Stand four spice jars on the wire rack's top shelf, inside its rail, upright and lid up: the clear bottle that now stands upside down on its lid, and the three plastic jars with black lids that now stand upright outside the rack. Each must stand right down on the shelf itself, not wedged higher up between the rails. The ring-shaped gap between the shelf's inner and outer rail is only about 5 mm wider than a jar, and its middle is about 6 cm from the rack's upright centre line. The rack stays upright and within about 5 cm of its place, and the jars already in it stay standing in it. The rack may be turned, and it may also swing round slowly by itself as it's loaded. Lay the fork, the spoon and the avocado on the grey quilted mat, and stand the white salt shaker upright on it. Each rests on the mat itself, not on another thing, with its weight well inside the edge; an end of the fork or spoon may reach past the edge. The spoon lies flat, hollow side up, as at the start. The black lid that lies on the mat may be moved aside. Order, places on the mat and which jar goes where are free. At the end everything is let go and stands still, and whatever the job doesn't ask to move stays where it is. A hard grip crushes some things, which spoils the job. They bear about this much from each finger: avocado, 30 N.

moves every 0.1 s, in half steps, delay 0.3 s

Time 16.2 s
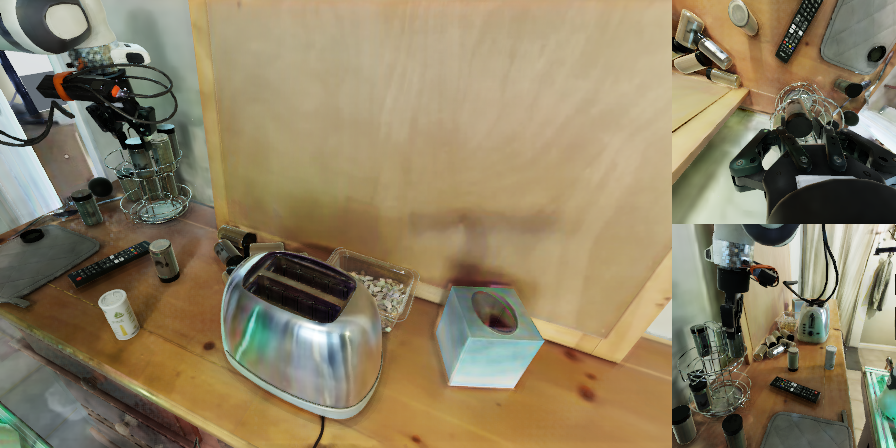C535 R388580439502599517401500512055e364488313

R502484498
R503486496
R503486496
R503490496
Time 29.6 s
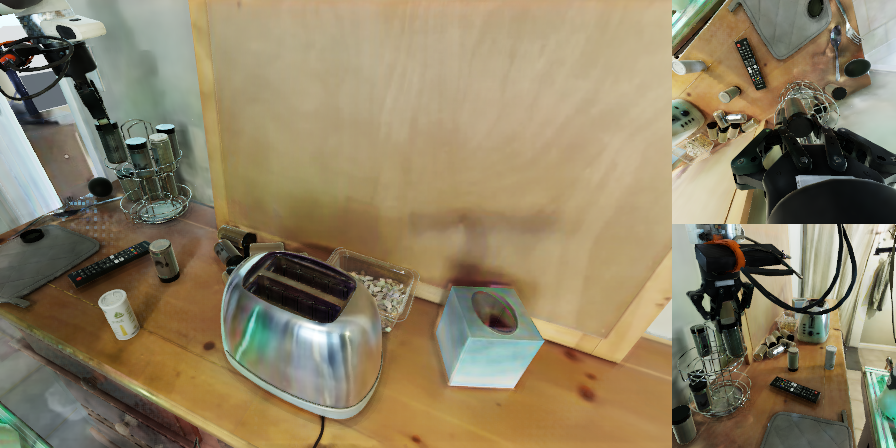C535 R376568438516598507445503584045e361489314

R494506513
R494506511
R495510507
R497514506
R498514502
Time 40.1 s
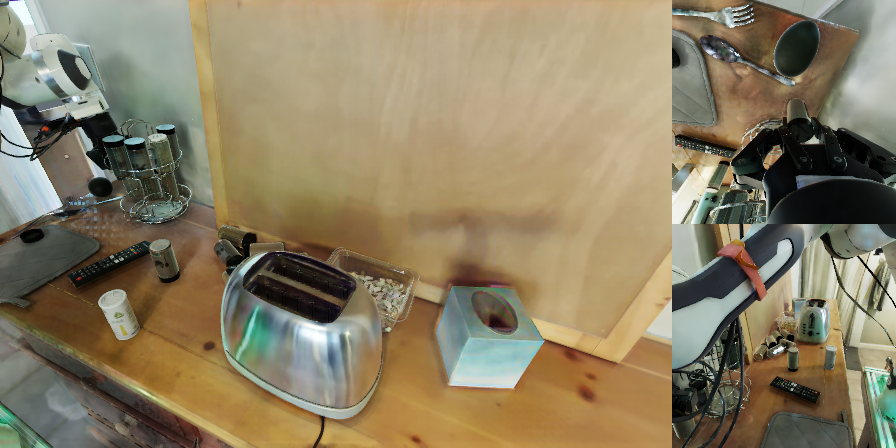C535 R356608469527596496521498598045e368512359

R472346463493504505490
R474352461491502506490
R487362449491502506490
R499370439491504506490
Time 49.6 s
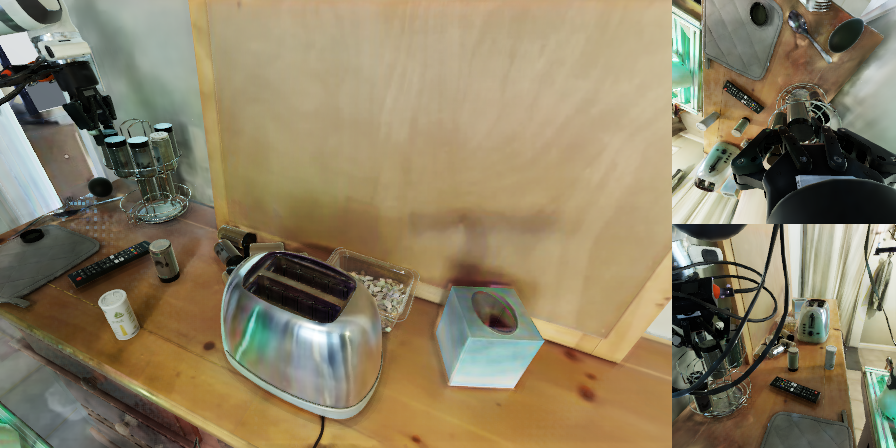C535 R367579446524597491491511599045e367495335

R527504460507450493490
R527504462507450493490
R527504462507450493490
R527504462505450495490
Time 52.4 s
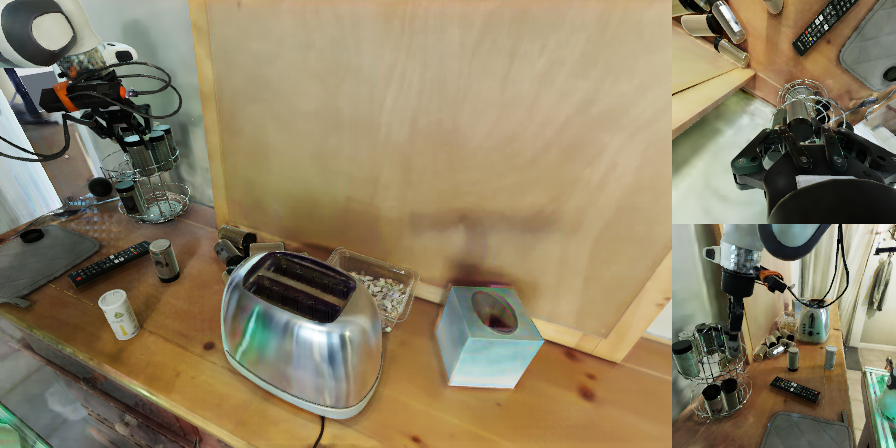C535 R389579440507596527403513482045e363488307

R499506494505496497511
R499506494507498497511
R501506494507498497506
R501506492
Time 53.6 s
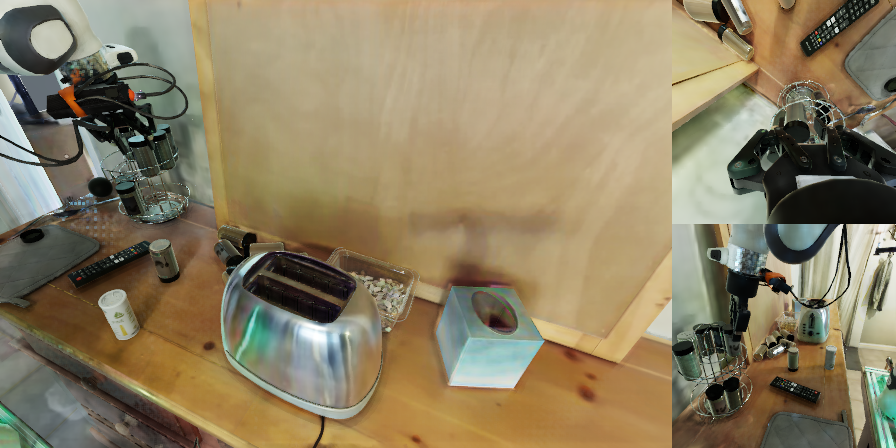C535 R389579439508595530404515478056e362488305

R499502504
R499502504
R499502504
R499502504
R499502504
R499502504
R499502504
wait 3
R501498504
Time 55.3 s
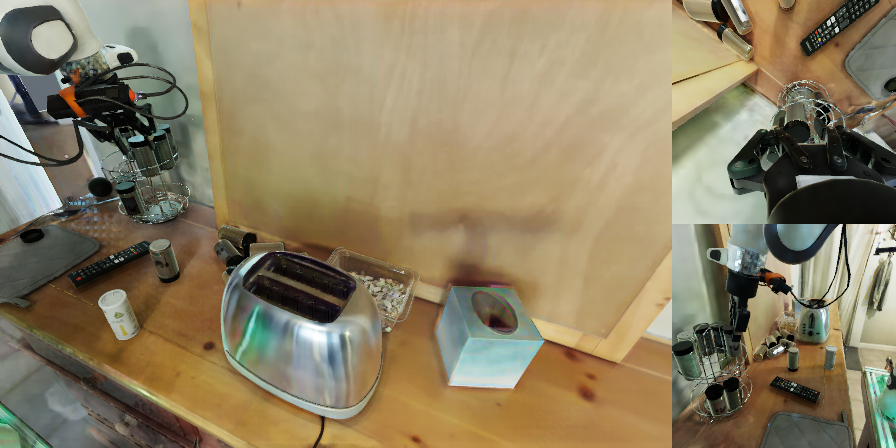C535 R389579439508595530404515477056e362488305

hold
R499466494
R498432487
R499432469491492492519
R501442447483482483519
R506478434474474473517
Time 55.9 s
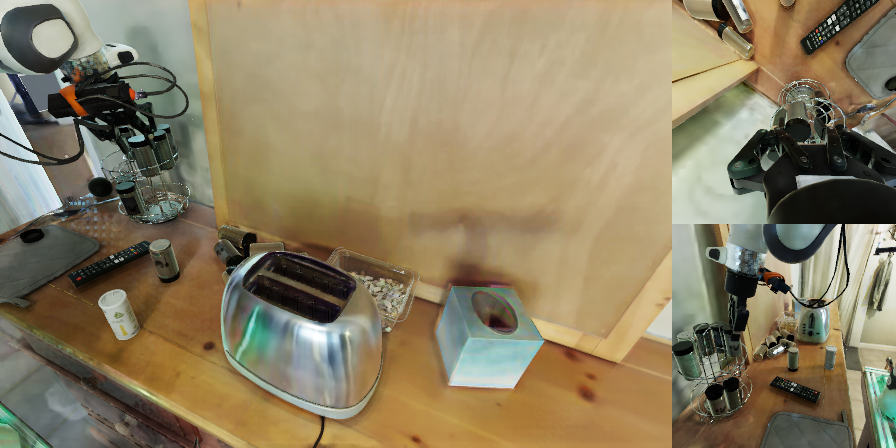C535 R389577440508595531404515477056e362488305

R510508431471470466507
R510530431470468464500
R513540429468466462500
R515544426468466462500
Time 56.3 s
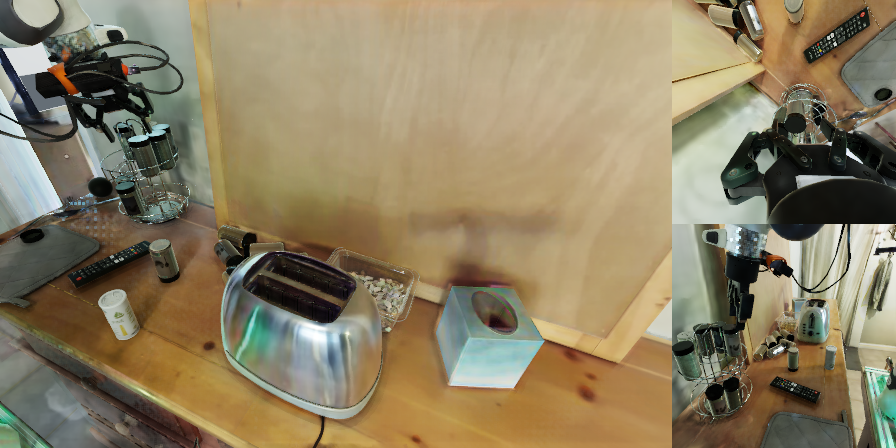C535 R389572434514596522410522464075e361488302

R517544426469466460500
R518542424469466460500
R518540424469464460500
R518538424470464460500
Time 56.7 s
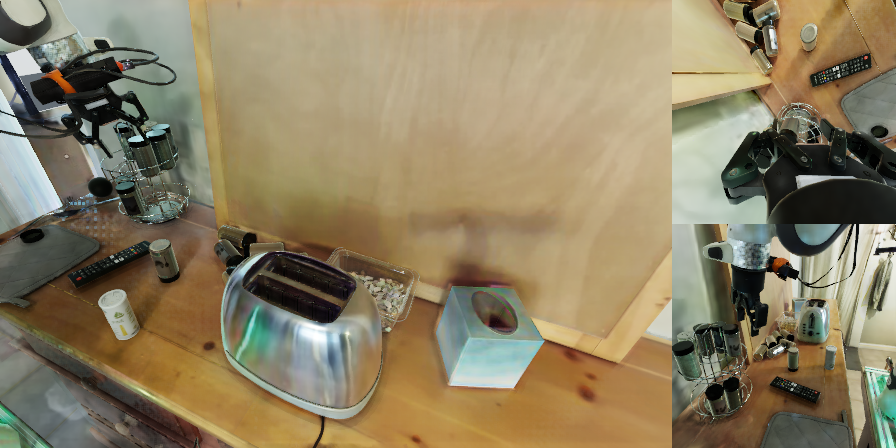C535 R390579427528595512422530445074e360488302

R520536424470464460500
R520534422471466458500
R520530420471466458500
R520530420471466458500
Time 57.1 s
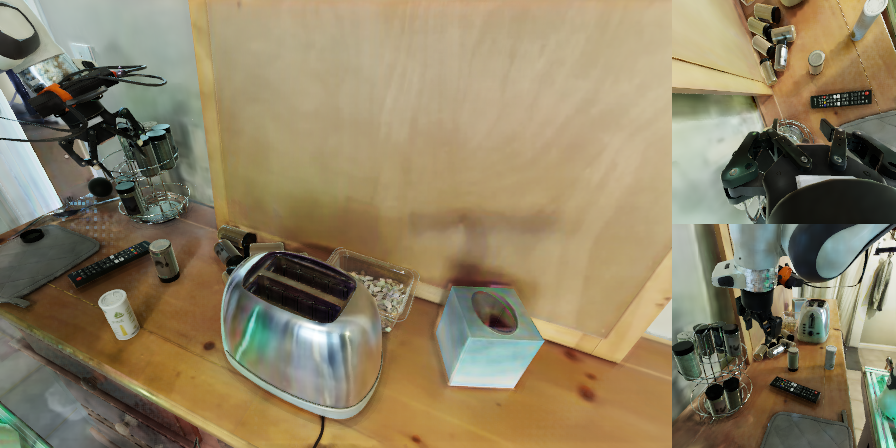C535 R391585420541591505437532429074e359488302

R522528423471464458500
R522526423473464459500
R523526425473464459500
R523524425473466459500
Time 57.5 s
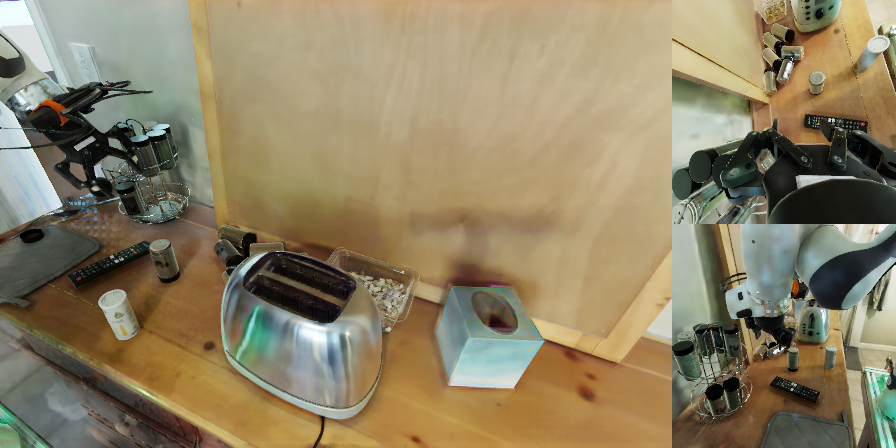C535 R392592412555583501457530415074e357488301

R523524425473466459500
R523524427473464457500
R524520431475464459500
R522510445482474466500
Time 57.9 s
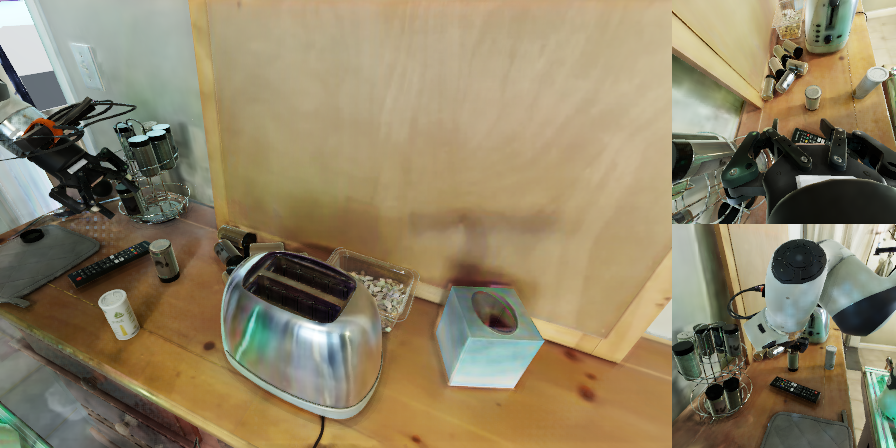C535 R394599403570571501480521404074e355488300

R521504451485478471500
R520500457487480471500
R519498461486480473500
R519498463488482476500
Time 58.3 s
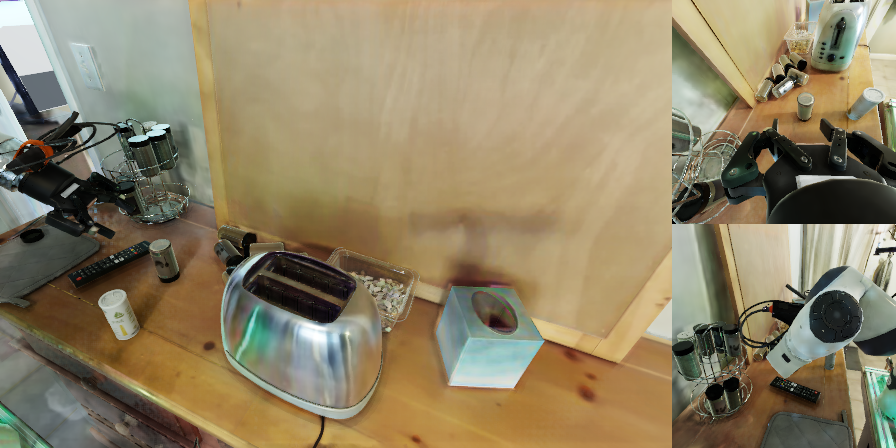C535 R395604396578562504496512401074e354488300

R517494473493486481500
R517492475495488481500
R516492476495488481500
R515494474493488481500
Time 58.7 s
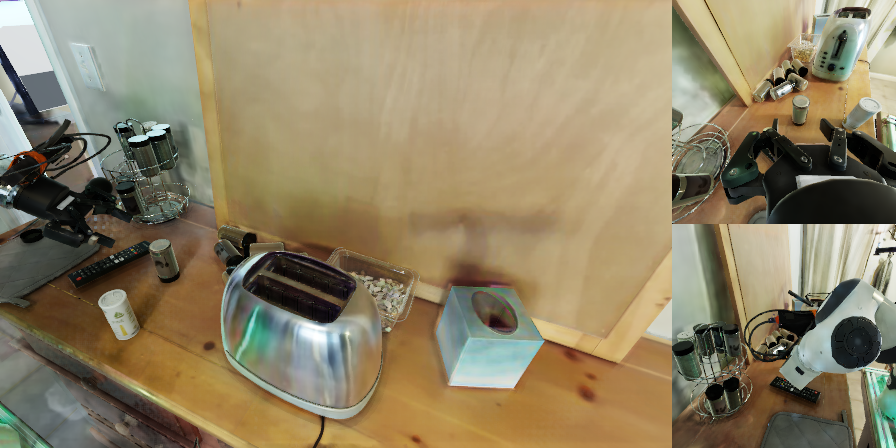C535 R396607393582557507504506400074e354488300

R515496474493488481500
R514496476495488483500
R514494480497492485500
R513492486498494487500
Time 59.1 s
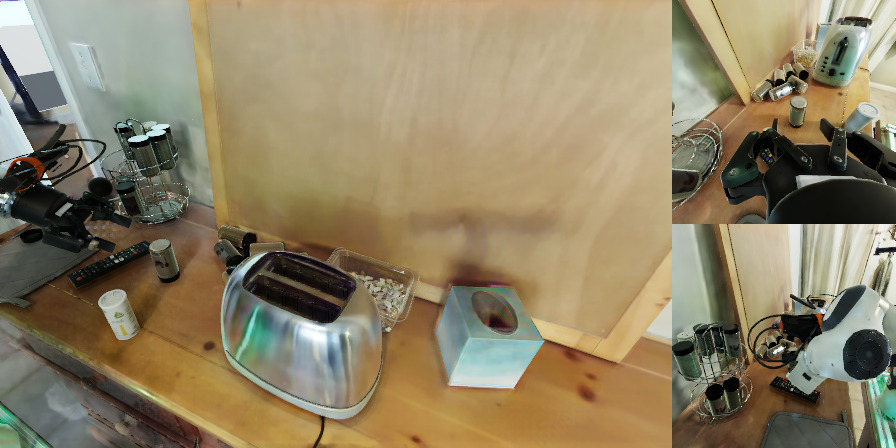C535 R396608391585553509509502400074e353488300

R512488490500496488500
R512488492502496490500
R512488490502496490500
R512490490502496490500
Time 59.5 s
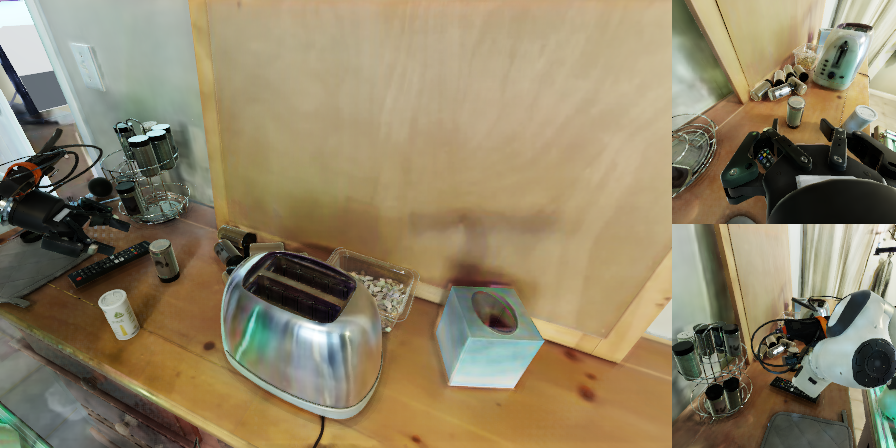C535 R396608390585551509511500401074e353488299

R510490492501498492500
R505492493503500494500
R503492496
R502494498
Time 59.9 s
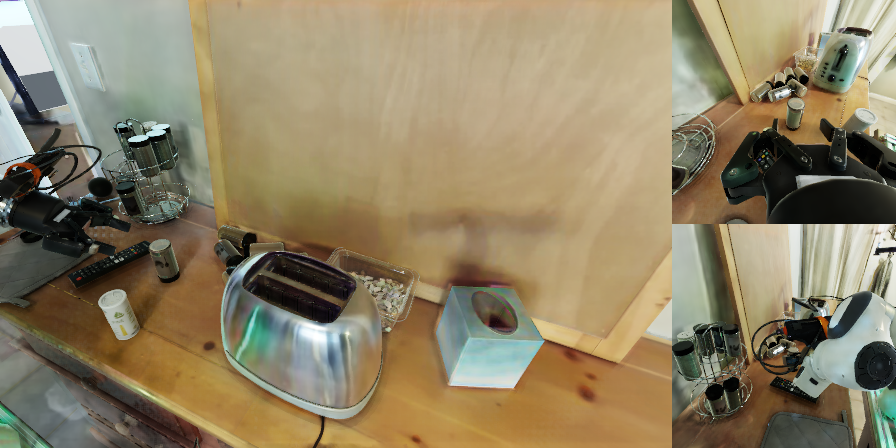C535 R397608389587549510513498401074e353488299

R502496498
hold
hold
hold
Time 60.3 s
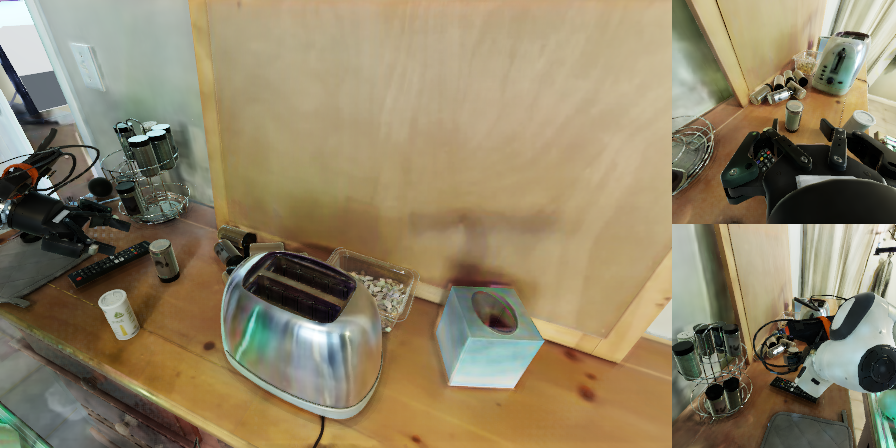C535 R398607388587547511512500401074e353489299

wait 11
R506524503501500496500
R515546505502500490500
R526568505501500484500
R534584504499502482500
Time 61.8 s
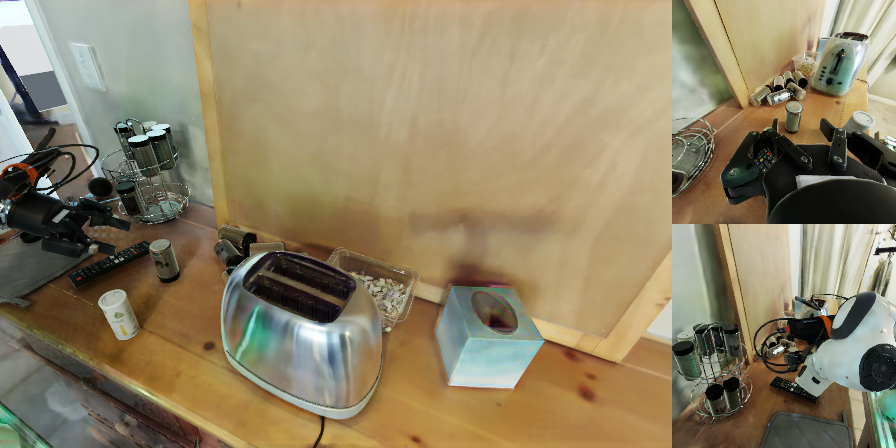C535 R398607389588547511512500401074e353489301

R544590506499504484500
R549590513500506486500
R549574519499506492500
R551562519499506496500
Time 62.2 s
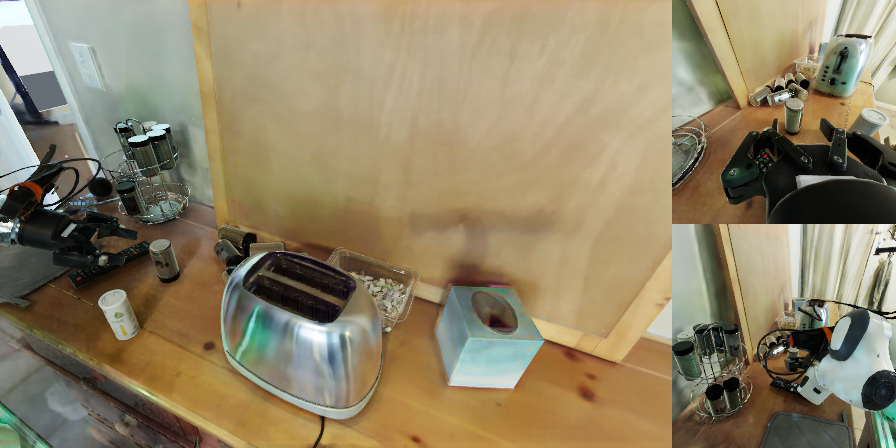C535 R403616388592537514515501401074e358490315

R551546519498506498500
R552534515500506498500
R546524514
R541518511
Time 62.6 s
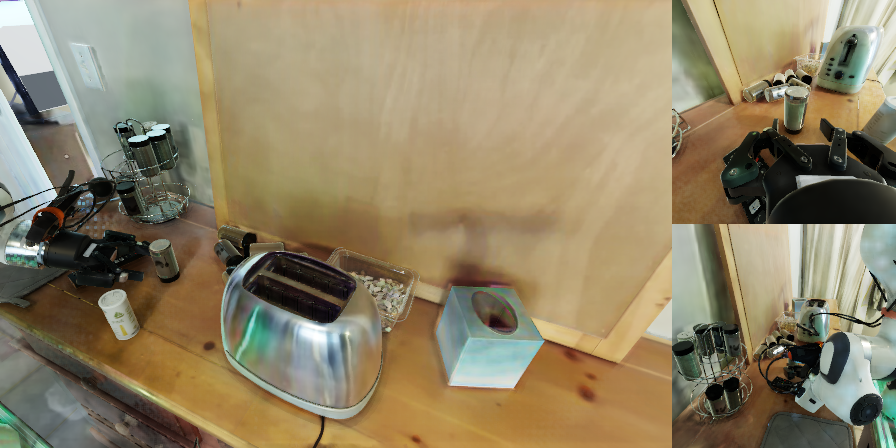C535 R409625389593535514515500401074e364493330

R529512509
R521506508
R515504507
R515502505
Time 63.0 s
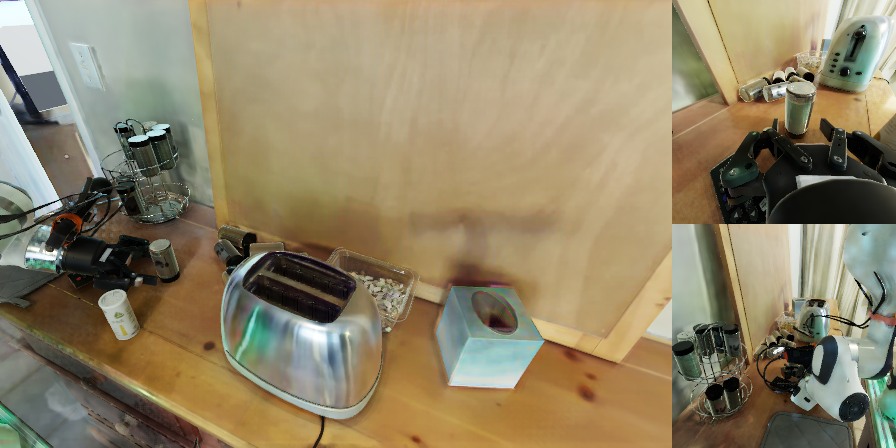C535 R413628390593535514514501401074e367494334

R515500505498504498460
R515500505498504498460
R513502504498504500460
R509504504498502500460
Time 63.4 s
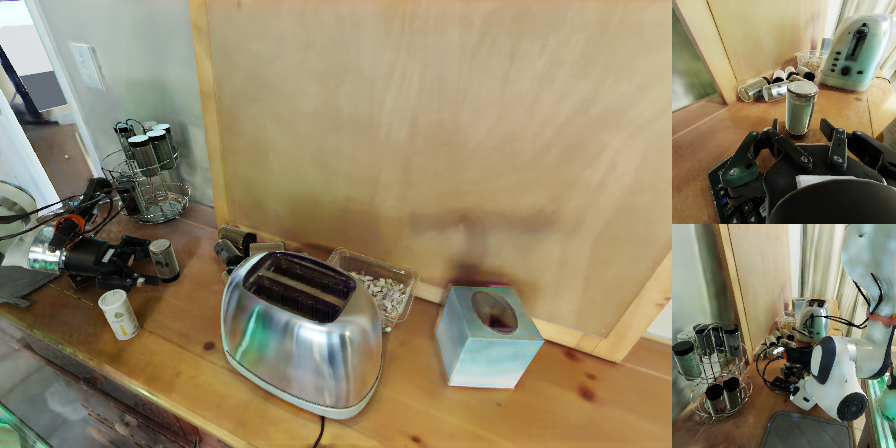C535 R413627390593535513514501401067e368495335

R506504501498500500460
R502502500498500500460
R498502500498500502460
R498502500498500502460
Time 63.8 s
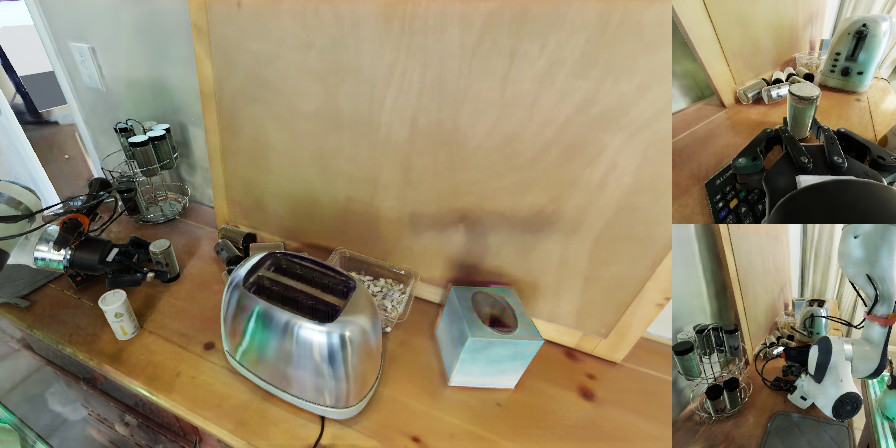C535 R415628391593534512512501401042e368495335

hold
hold
hold
hold
R482474497
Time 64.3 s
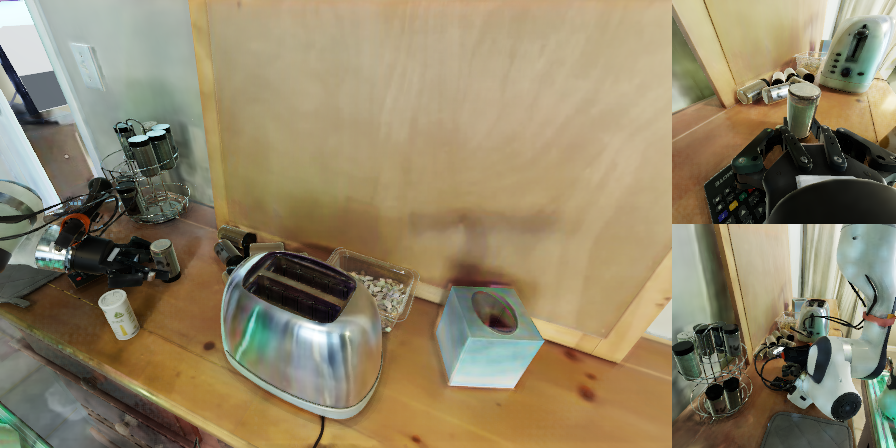C535 R415628391593534512512500401042e369495336

R468448496
R449408503513498496490
R435368513524494488490
R427342520536488480490
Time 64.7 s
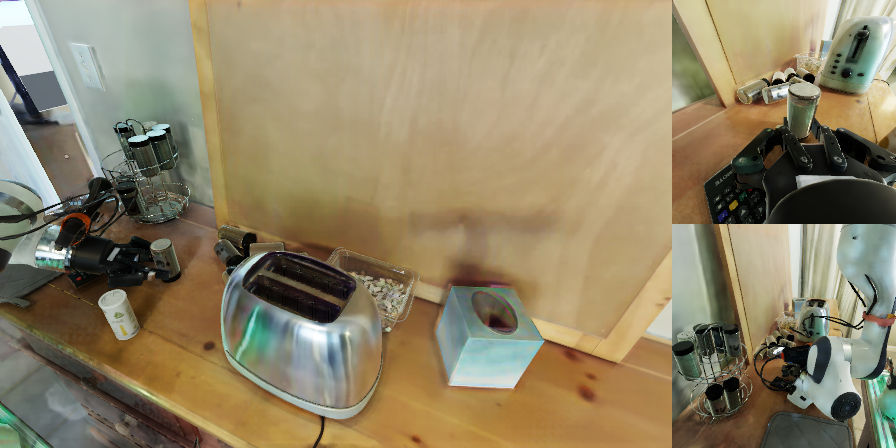C535 R414626391593535511512499401042e366494332

R428330518541486473490
R431328512544488469490
R436332507548490468490
R443350502546492472490
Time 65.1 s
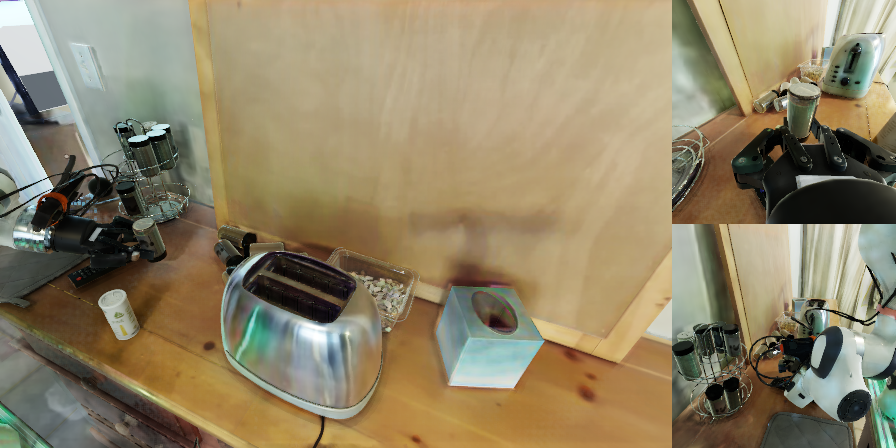C535 R404608398594527520517512402042e360491321

R449368501543492475490
R467408492578500498490
R480442486613506518490
R491466482638508533490
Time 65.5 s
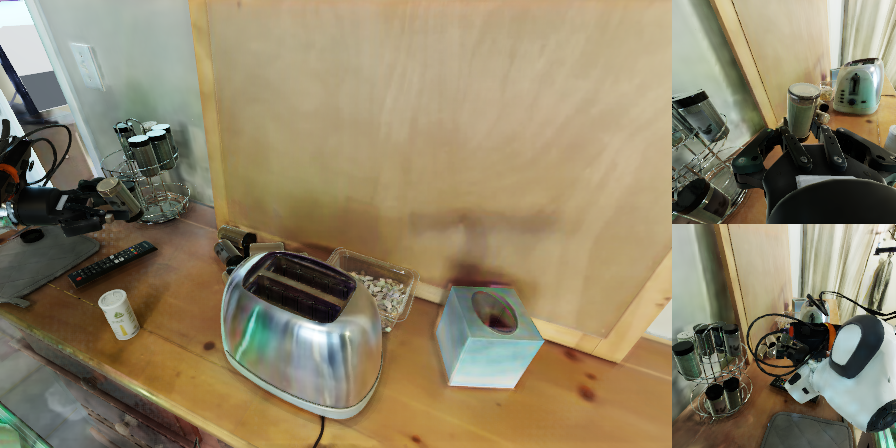C535 R396590402595511529525526407042e354489312

R493478481650510539490
R495480481657510542490
R495482481661510545490
R495482481665512545490
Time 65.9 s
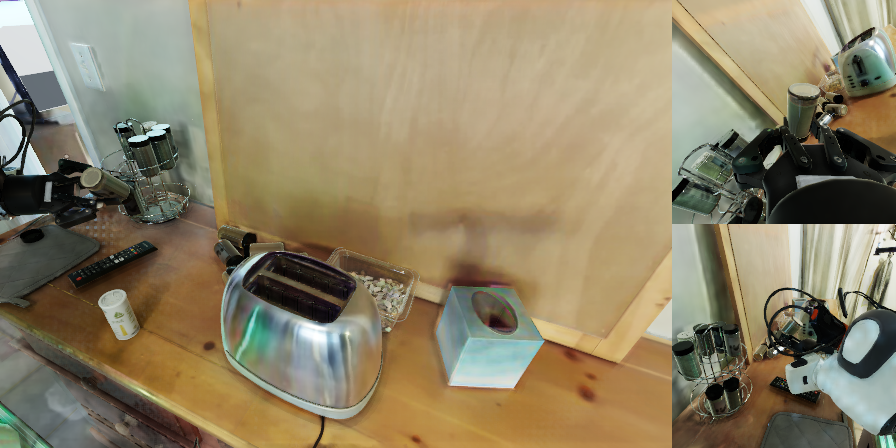C535 R394585403595507531516575435042e353489308

R498482479666512548490
R498484479668512548490
R499482482668512548490
R499482482670512550490
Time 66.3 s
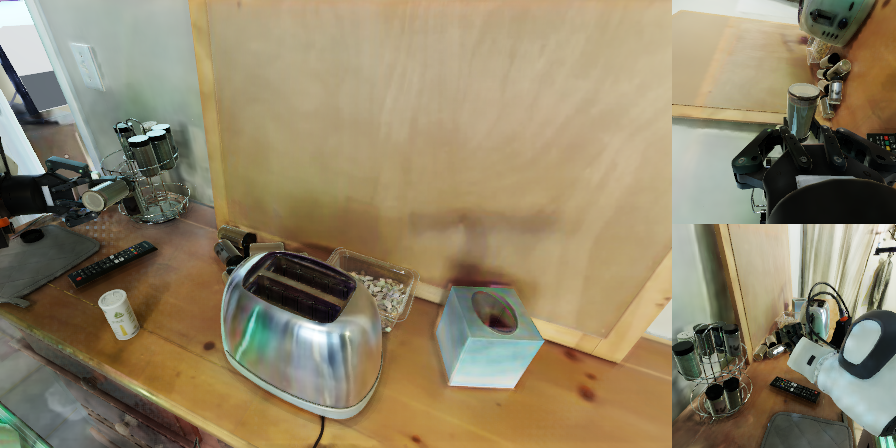C535 R394584402595506532493600503042e352489308

R499482484672512551490
R477472504636504534490
R455464523599498515490
R453464526562498503490
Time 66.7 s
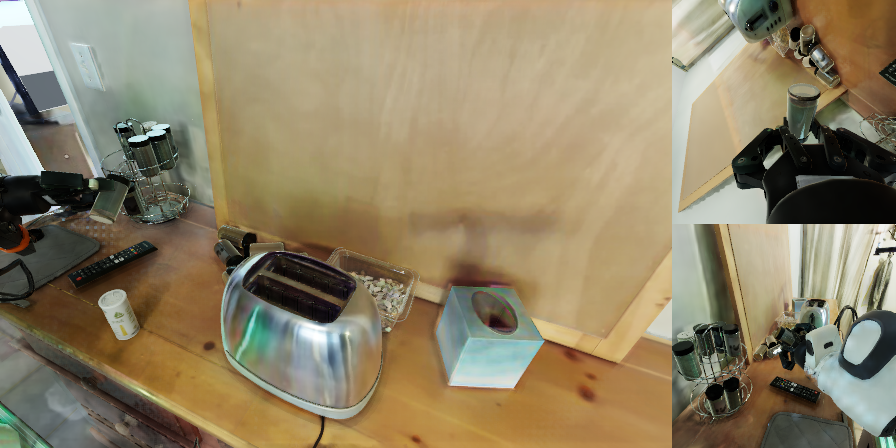C535 R394584401595504531474566570042e352489308

R444466541540496495490
R440468550532494489490
R432466561531492487490
R440474550524494488490
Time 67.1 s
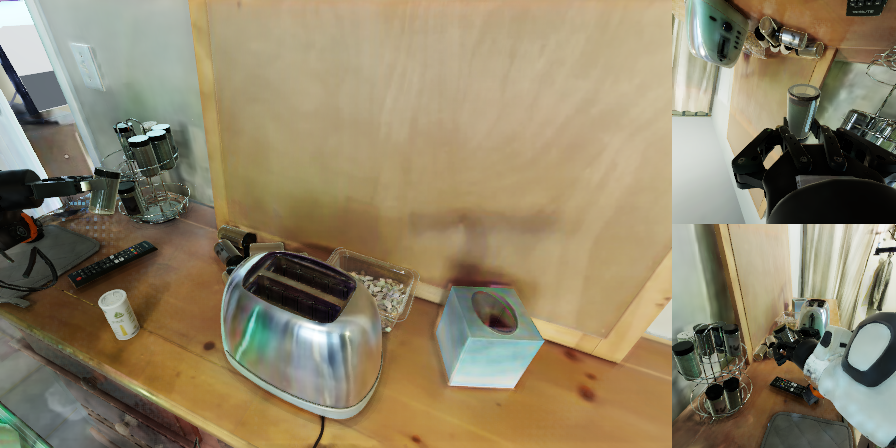C535 R389579404595499532470531590042e352489312

R436476552522494488490
R430472553525494486490
R421468557527492484490
R431474547522492488490
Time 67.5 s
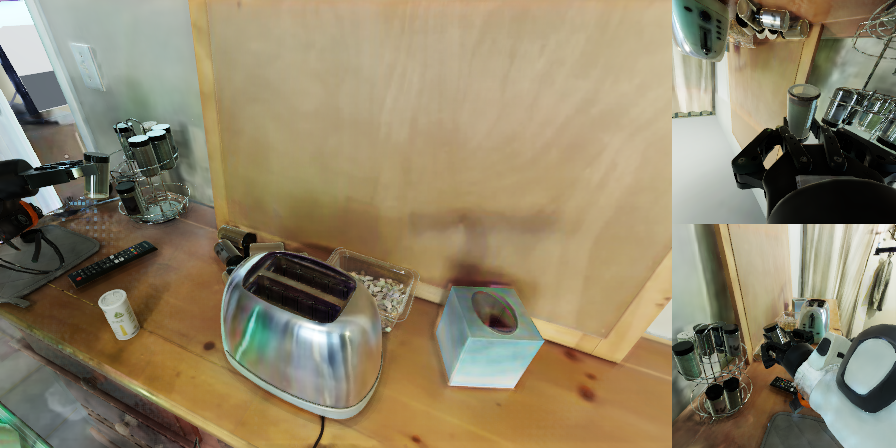C535 R382575412593490535468522592042e355491323

R430476549522492488490
R428470550525492486490
R423462555529492485490
R433470545524494488490
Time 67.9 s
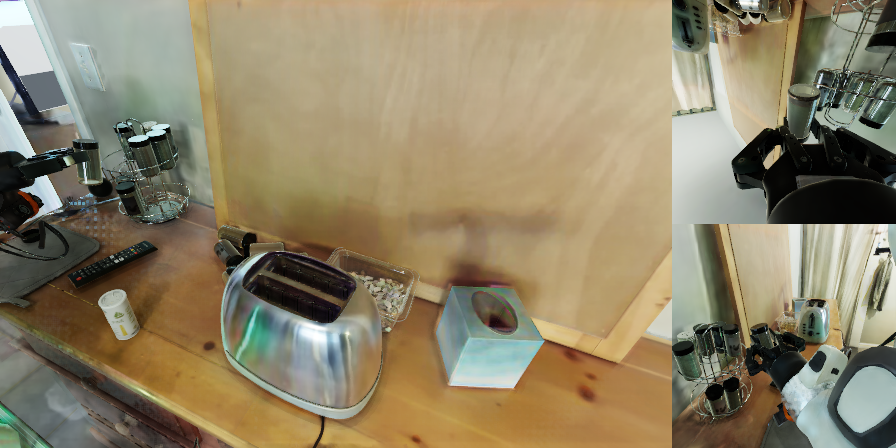C535 R372571422591480537465515593042e356496336

R449476556525492486490
R463480562525492484490
R472480566526492482490
R476484553523494486490
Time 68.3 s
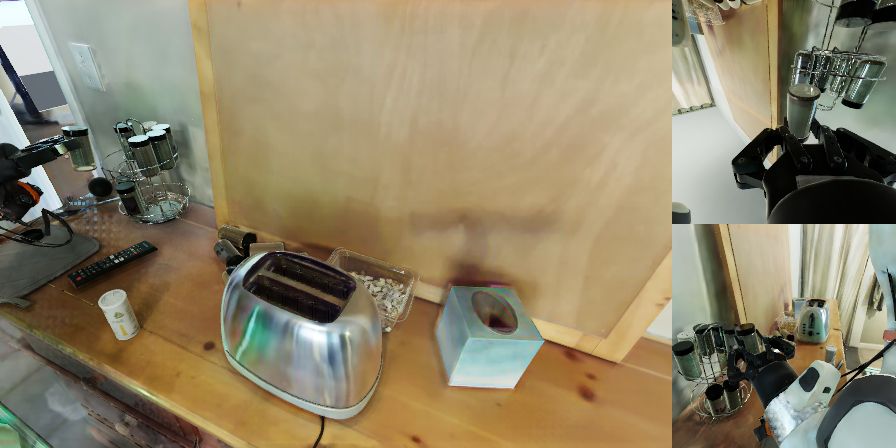C535 R364567430588471538462507592042e356502346

R487492538518494489490
R494494523514494492490
R498492514511494494490
R498488510509494494490
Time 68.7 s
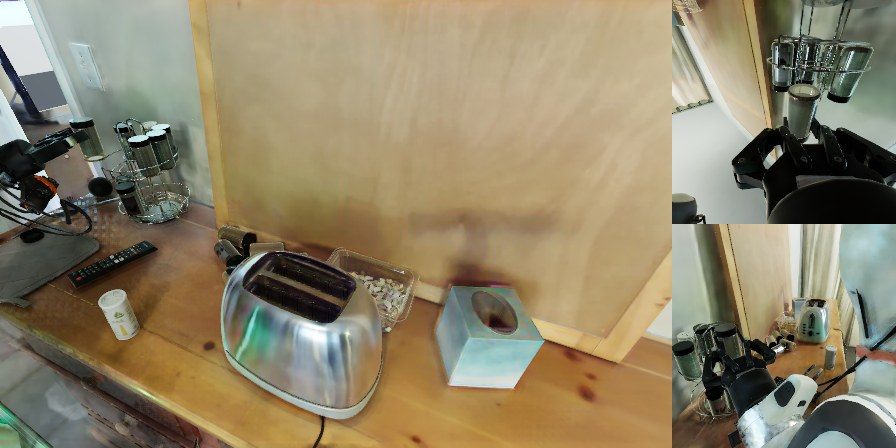C535 R365567439585464538460503592042e356506352

R495486507509494494490
R495486507509494495490
R495488507509494495490
R496490509507494495490
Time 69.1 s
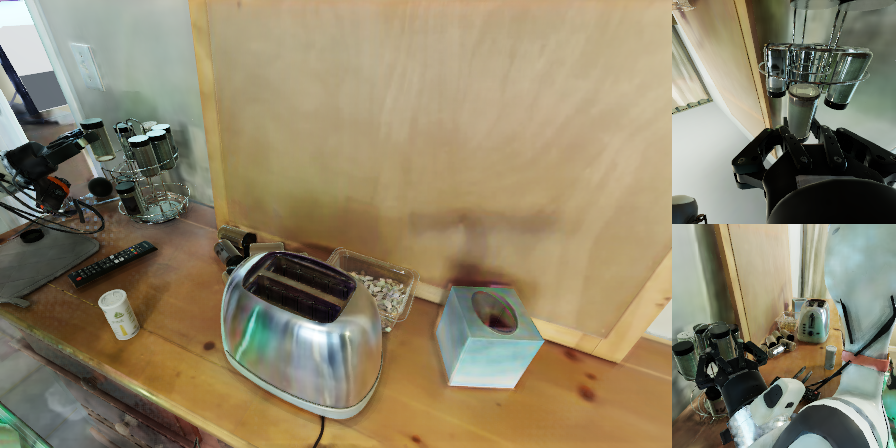C535 R367568441584462538460503592042e356508354

R494492509507494497490
R491492506507494497490
R487490504506494499490
R483490503506494499490
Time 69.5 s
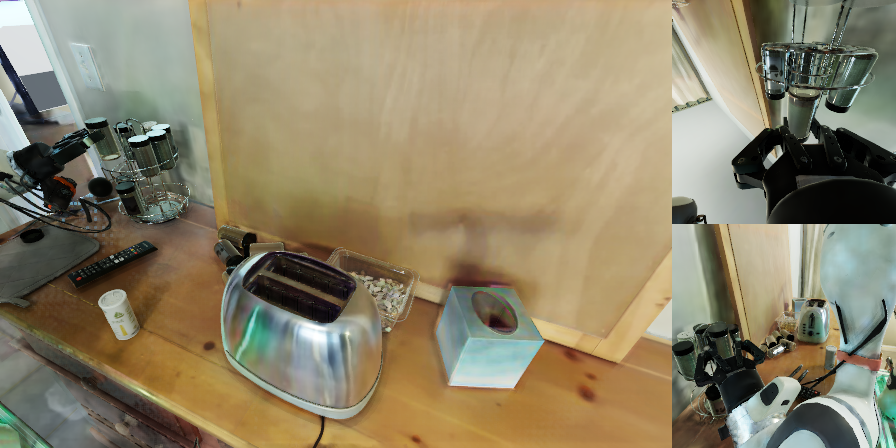C535 R369568442583460538460503591042e357508355

R484488501506494499490
R484488501506494499490
R484490499504496499490
R486490498
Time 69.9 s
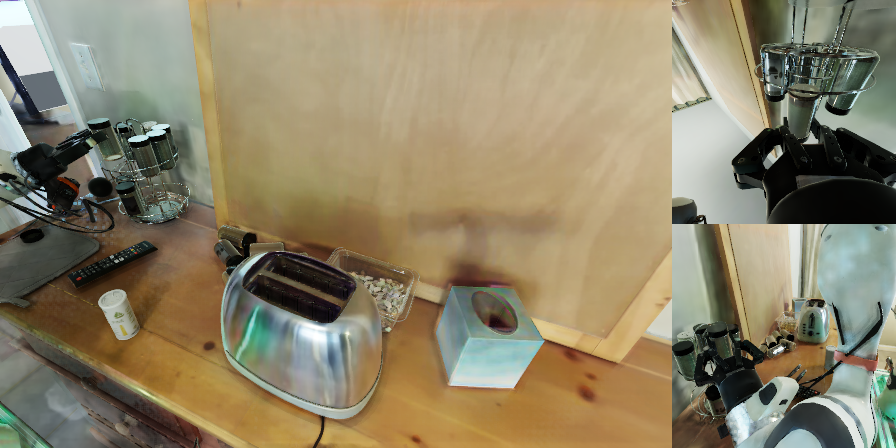C535 R370568443583459538459502591042e357509355

R491492496
R494492497
R501492496
R503494496
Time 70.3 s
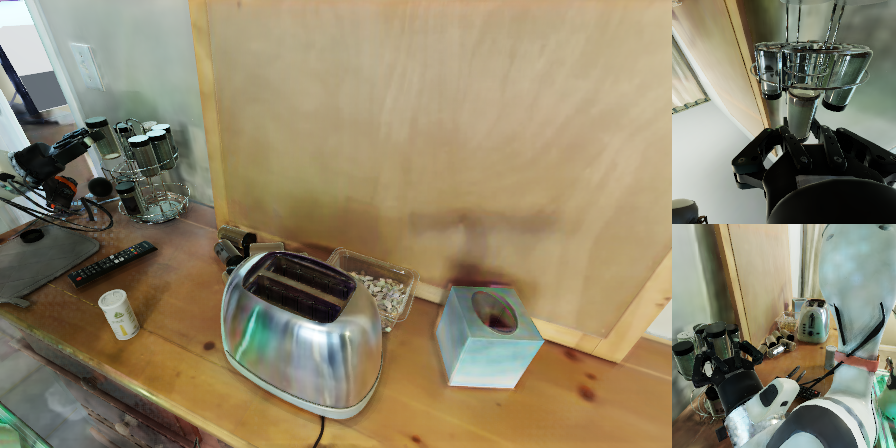C535 R368568443582459539457501590042e356509355

R505494497
R502496498
hold
hold
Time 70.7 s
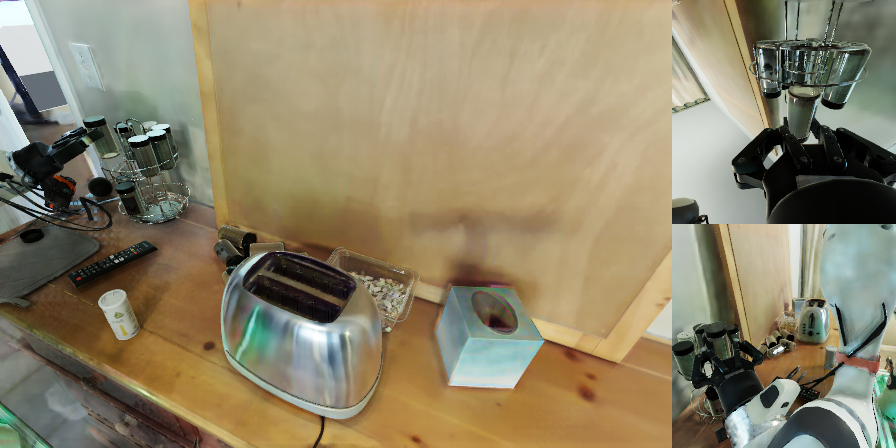C535 R368568443582458539457501590042e356509355

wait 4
R502506498
R504512499
R504518499
R504522499
R502522498
R500520498
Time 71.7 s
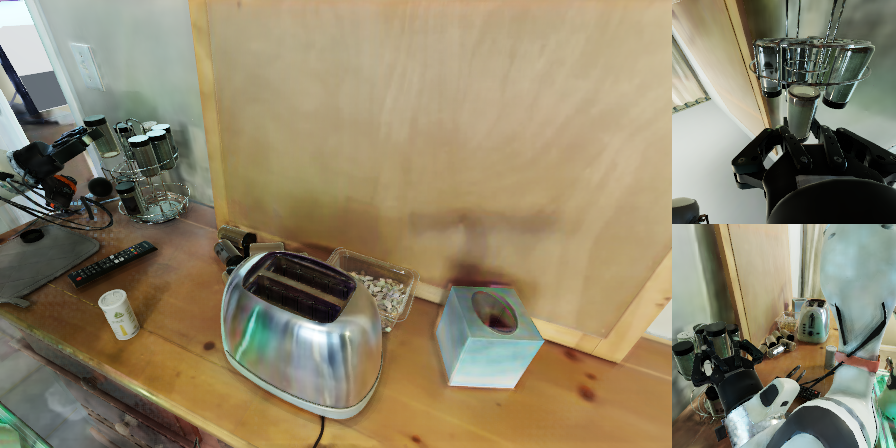C535 R368567443582458539458500591042e356509355

R500518500
R500516500
R500516500
R500516500
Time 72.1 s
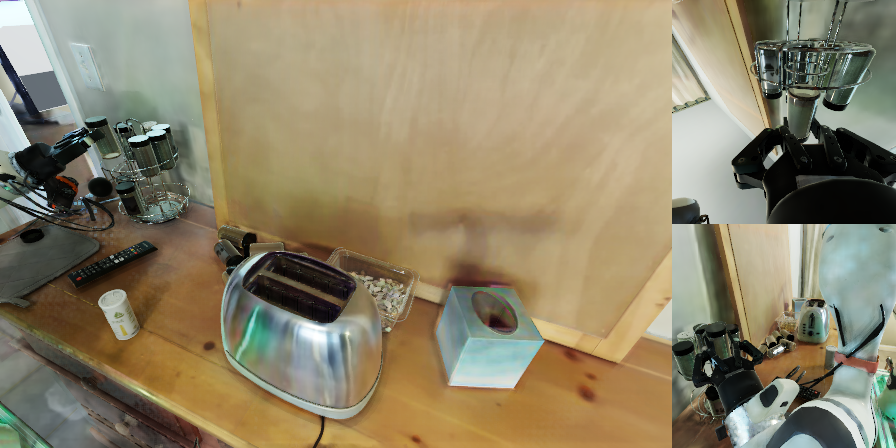C535 R368568443582458539458501591042e356509356

R500514500
R500510500
R500510500
R500512500
R500512500
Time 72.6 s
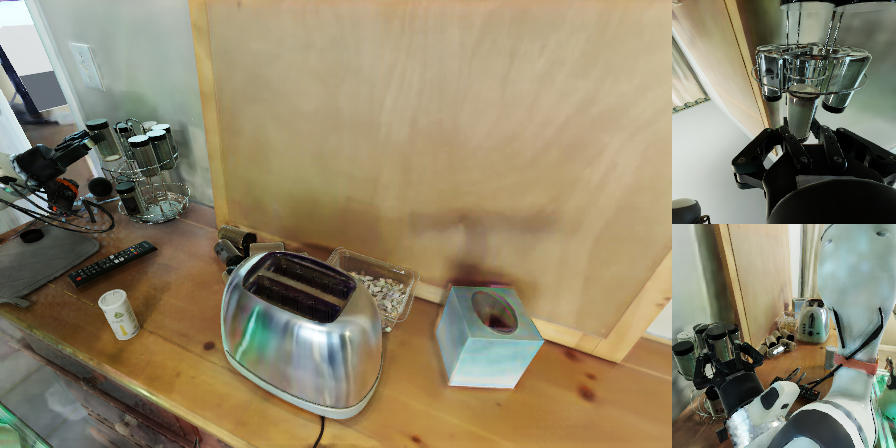C535 R368570443582458539457501590042e356510356

R502514500
R502516502
R500514502
R499514504
